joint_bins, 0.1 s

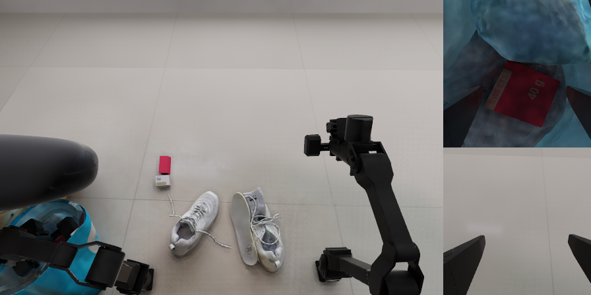R joints -1 71 74 -43 -1 -1, 358 -313 285, 77 0 -64, 0 -100 0, 86. L joints 76 80 62 -62 13 34, 103 559 126, 26 11 -96, 64 -77 9, 85. Camera -87 34 954, 54 -1 -84, -4 -100 -2

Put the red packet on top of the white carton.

128 128 128 128 128 128 255 128 128 126 130 128 129 254
